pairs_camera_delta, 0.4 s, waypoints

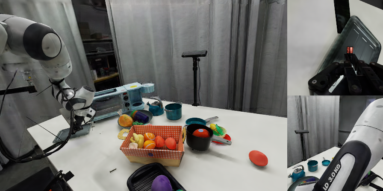R -473 245 902, -45 83 33, -70 -55 44, 14. Camera 471, -15 -94 -31

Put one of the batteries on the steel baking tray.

position x=+6 y=-11 z=-4 rotation rx=+0.1 ry=+0.5 rz=+0.2 grip=+12
